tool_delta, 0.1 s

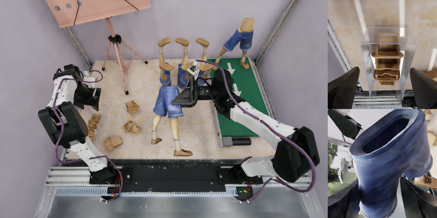R 21 559 349, -100 4 3, 5 93 36, 59. L -416 746 447, -2 98 18, 99 4 -12, 75. Camera 860, -3 87 50, 100 4 0

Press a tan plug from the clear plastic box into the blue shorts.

R512512506497509478459 L473509510495486496501
